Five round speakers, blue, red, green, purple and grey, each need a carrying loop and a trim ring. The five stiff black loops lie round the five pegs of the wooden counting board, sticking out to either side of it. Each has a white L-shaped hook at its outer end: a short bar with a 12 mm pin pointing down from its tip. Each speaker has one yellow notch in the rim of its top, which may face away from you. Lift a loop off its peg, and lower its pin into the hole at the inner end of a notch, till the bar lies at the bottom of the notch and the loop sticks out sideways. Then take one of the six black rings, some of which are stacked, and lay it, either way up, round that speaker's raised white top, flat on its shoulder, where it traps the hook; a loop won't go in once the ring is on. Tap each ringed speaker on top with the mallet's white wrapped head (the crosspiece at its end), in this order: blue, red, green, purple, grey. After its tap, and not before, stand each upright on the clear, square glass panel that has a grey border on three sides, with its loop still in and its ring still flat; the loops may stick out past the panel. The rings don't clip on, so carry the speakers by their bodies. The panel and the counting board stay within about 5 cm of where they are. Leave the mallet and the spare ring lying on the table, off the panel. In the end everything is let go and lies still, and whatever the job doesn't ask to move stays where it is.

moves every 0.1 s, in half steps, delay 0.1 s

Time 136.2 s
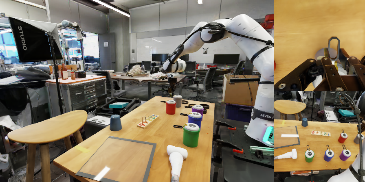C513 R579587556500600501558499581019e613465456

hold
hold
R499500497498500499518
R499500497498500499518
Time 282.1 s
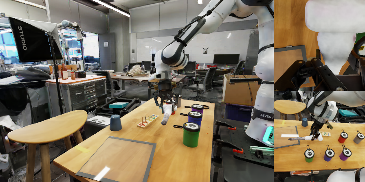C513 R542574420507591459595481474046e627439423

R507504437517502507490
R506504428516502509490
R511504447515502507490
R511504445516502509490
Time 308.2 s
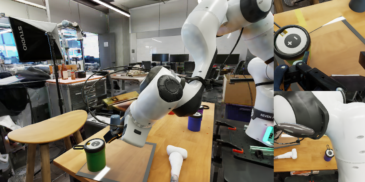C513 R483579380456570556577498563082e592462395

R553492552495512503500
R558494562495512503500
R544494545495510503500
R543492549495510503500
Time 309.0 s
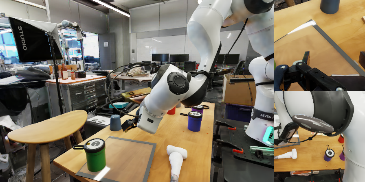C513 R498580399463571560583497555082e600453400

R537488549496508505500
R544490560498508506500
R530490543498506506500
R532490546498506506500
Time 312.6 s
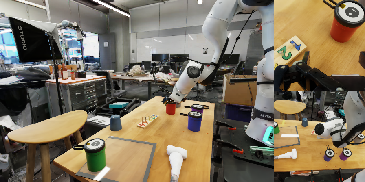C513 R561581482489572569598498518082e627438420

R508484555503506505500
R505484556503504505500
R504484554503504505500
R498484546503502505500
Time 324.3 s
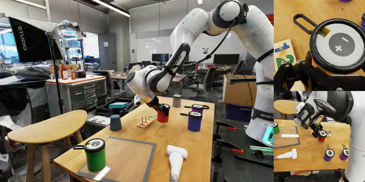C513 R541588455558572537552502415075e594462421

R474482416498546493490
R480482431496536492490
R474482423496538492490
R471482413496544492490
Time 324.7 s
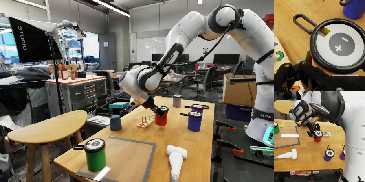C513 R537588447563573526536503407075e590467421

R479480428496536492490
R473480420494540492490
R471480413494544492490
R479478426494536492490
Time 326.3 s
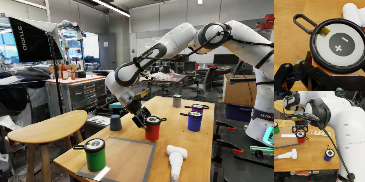C513 R520589408563572471456502410075e581482421

R472474418492538498490
R466476409492542498490
R474476423492534498490
R477476415492538498490
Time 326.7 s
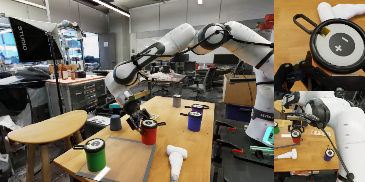C513 R515589400557573461442502419075e581483420

R475476406492544498490
R485474422492534498490
R487470416493538496490
R483466409493542496490
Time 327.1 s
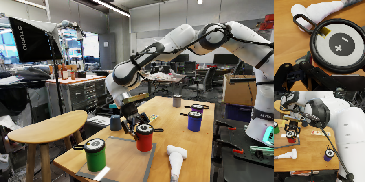C513 R508591389547573449426501433075e581482420

R491462424492534498490
R491460417494536498490
R487458410494542498490
R494458425494534498490
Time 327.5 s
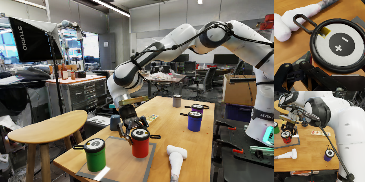C513 R503591379535572441414500449075e582480419

R494458418495538496490
R492460413495542496490
R498462428494534498490
R500466429496534499490
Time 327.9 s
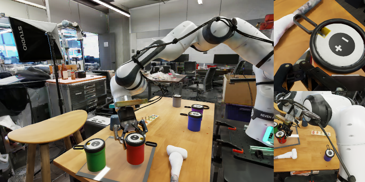C513 R499591371525572435407500464075e583477417

R499470430497534497490
R499470437495532496490
R505478445495526496490
R508484456494522498490e515468478
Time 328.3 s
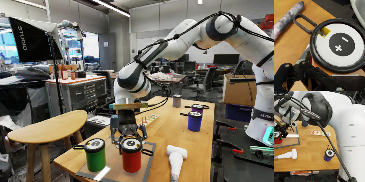C513 R496592363515572432402500478075e583475415

R511486466496518499490
R512486475496512499490
R514486481496506499490
R513480485
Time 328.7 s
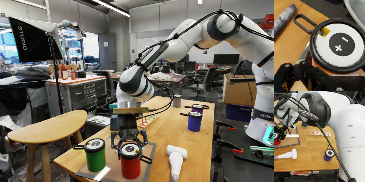C513 R495595360511572431401500485074e583475413

R512484487
R512490487
R512494487
R512500487
R512500487
R511500487
R511498485
R511498485
R511498485
R511498485
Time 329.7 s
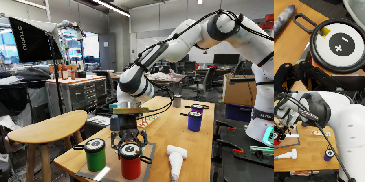C513 R495595360510571430401500486074e583475413

R512498487
R512498489
R511498493
R509498499
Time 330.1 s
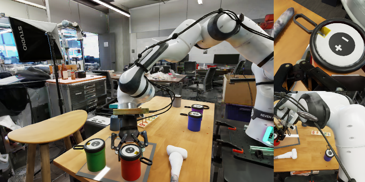C513 R496595358510570430401500486074e583475412

R508498502
R507498504
R505498506
R503498505
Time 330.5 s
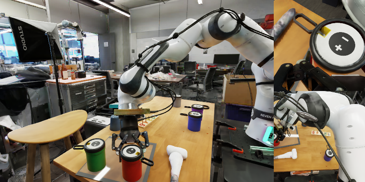C513 R497595358510570430401500486074e584475412

R501498504
R499498504
R499498504
R497498503
R497498503
R497498503
R497498503
R497498503
R497498503
R497498503500500500514
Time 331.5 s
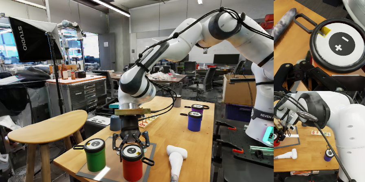C513 R497595358510571430401500486074e584474412

R497498501500500500508
R497498501500500500508
hold
hold
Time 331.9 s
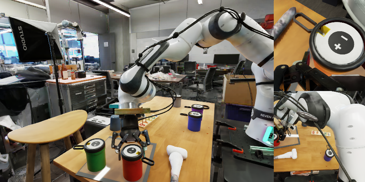C513 R497595359510571430401500486082e584474412

R501502496
R501502496
R501502496
R501502496
R501502496
R501502496
R500496506
R498490518
R494472544
R492454565
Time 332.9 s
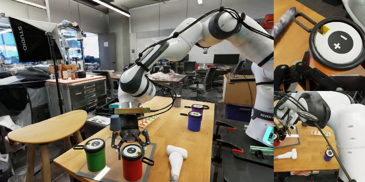C513 R497594362510571430401500486082e585473414

R496424587500506500500
R500400599500512500500
R526416596501520498500
R555440585501526498500
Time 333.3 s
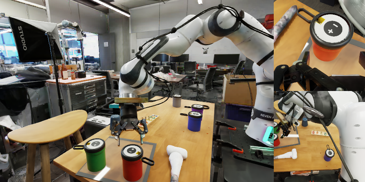C513 R495584374506571430401499490082e588468417

R578462573501530496500
R568480549501524498500
R568488549502526501500
R567490553503528503500
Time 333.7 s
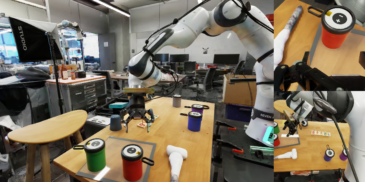C513 R504580383500570429400502502082e596459420

R572490563503530503500
R561488553503524505500
R564486556503526505500
R564484558503528505500
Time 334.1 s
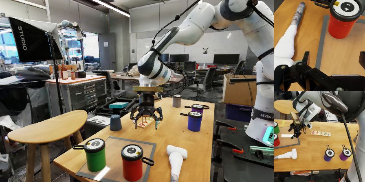C513 R514580392491570429401502515082e604451421

R572486565503530505500
R558486554503524503500
R560484557503526503500
R562484557503528505500
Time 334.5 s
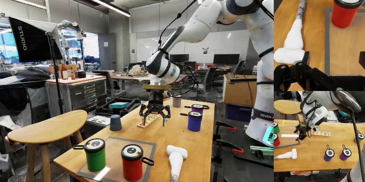C513 R523580400483570431404503527082e611446421

R568484563505532506500
R556486554505526506500
R558484556505526504500
R559482559505526504500
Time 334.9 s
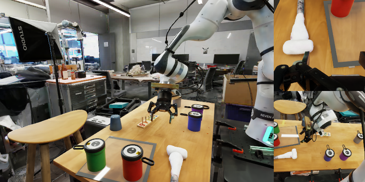C513 R531580407475570433407502537082e617442421

R566482565503530505500
R552484554503526505500
R556484555505526506500
R559484559505528506500
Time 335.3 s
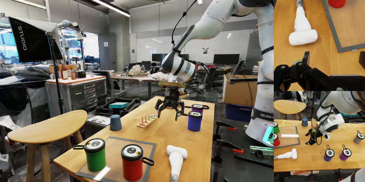C513 R541579415467570437413503549082e625439420

R566484565505530504500
R552484554505526504500
R555482557505526506500
R557482560505528506500
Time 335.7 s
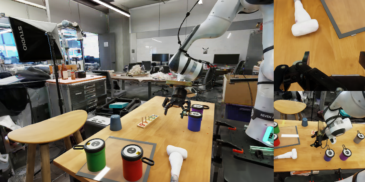C513 R549579422460571441419503558082e630437419

R565482567505530506500
R551482556505526506500
R553482557505526506500
R557482558505528504500
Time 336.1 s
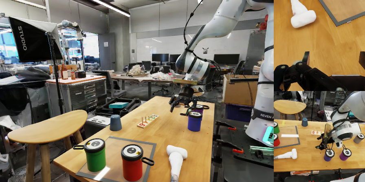C513 R558578430454571447426503567082e636435418

R565482567505532504500
R551482556505526504500
R553482559505526506500
R557484560505528506500
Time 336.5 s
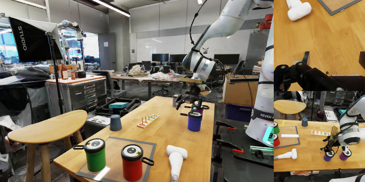C513 R568578438447571453436503577082e642433417

R565486567505530506500
R553486557505526504500
R557486560505526504500
R560486561505528504500
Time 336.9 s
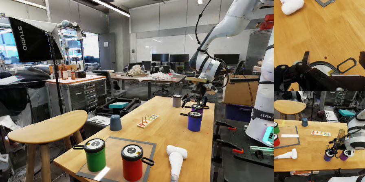C513 R576578445442571459445503584082e646433416

R569486568505530504500
R558488556506524502500
R561488559506524502500
R565488560506524502500
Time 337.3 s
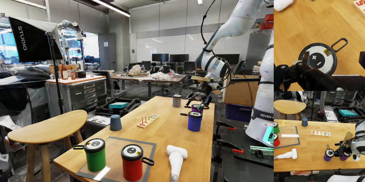C513 R584577452437570467457503590082e650432415

R573488569506526500500
R562488557506522500500
R564488558506524500500
R567490561506526500500
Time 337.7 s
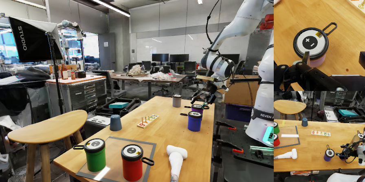C513 R595577461433570476468502595082e654432415

R575490568506528500500
R564490558506524500500
R562492555506524500500
R559494552506522500500
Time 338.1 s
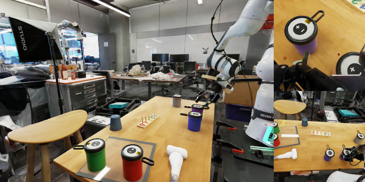C513 R603577468431570485480502598082e657432414

R559498552504520499500
R556498549504518499500
R546498542504514499500
R536502539504512499500
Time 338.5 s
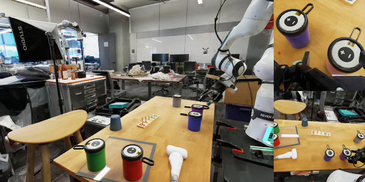C513 R610577472429570491489502599082e658432415

R531506535504510499500
R529508534504508499500
R527510534504508499500
R526508536504508499500
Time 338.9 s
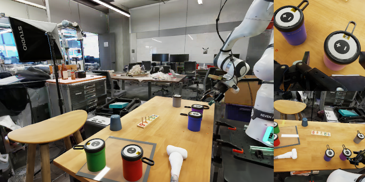C513 R613578473429570493491502600082e658432415

R525508539504510499500
R525508541504510499500
R520506538504508499500
R514504534504506499500
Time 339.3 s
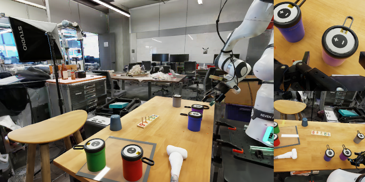C513 R615579475430571494494502600082e658432416

R511502531504506499500
R509500530506506500500
R509500530506506500500
R510500528506504500500
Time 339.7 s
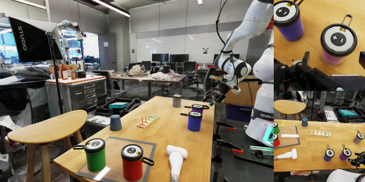C513 R615579476429571495495502600082e658432417

R509502524
R507502517
R503502509
R501502503
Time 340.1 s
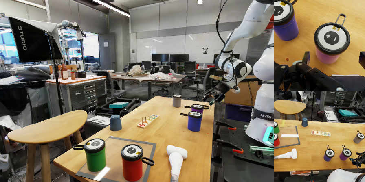C513 R616579479429571497496500600082e657432418

hold
hold
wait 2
R496510499
R494522498
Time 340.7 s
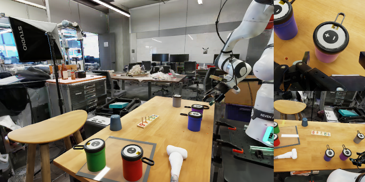C513 R616579479429571498496499600082e657433420

R490536497
R489548496
R482554496
R477556499
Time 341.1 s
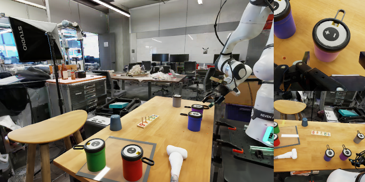C513 R616585479430571500498498600082e653434426

R467552498
R461546498496496501500
R457540497495496503500
R457534497
